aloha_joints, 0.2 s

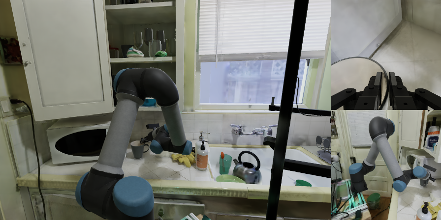R joints -240 -57 118 -174 -34 -52, 578 -316 107, 83 23 -51, 17 -97 -16, 8. Camera -412 160 573, 81 -55 -22, -56 -83 -2
[-4.183, -1.001, 2.068, -3.045, -0.592, -0.900, 0.10]

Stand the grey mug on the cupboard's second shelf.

[-4.208, -1.238, 2.204, -3.000, -0.608, -0.832, 0.00]
